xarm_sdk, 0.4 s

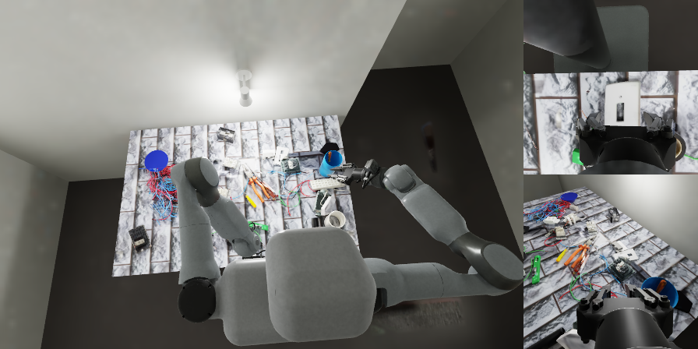R 439 -274 230, 38 56 -74, 83 -55 0, 29. L 168 107 14, 0 0 -100, 0 100 0, 81. Camera 53 41 1354, 33 -1 -94, -7 -100 -1
right.set_servo_cartesian([438.6, -274.3, 229.7, 179.8, -42.6, 56.4])
right.set_gripper_position(279)
left.set_servo_cartesian([168.0, 106.8, 13.6, -180.0, 0.0, -179.9])
left.set_gripper_position(773)

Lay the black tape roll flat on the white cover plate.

right.set_servo_cartesian([438.6, -274.2, 229.6, 179.8, -42.6, 56.5])
right.set_gripper_position(287)
left.set_servo_cartesian([174.2, 115.0, 58.0, -180.2, 0.1, -179.6])
left.set_gripper_position(780)
